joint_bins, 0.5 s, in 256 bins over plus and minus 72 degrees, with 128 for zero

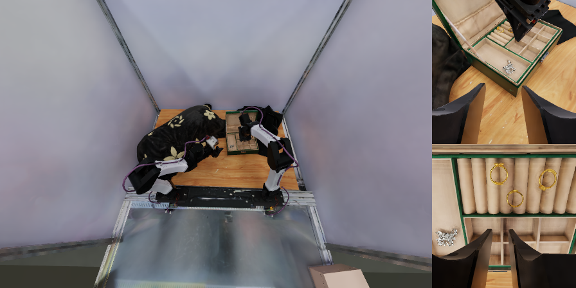R joints 20 105 79 -40 6 14, 383 -173 84, 41 4 -91, 8 -100 0, 23. L joints -48 78 31 40 0 1, 279 -1 168, 66 -73 -14, -74 -67 -1, 45. Camera -174 -5 949, 51 3 -86, 3 -100 -2

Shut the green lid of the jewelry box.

91 114 118 149 78 78 117 128 128 128 128 128 128 133
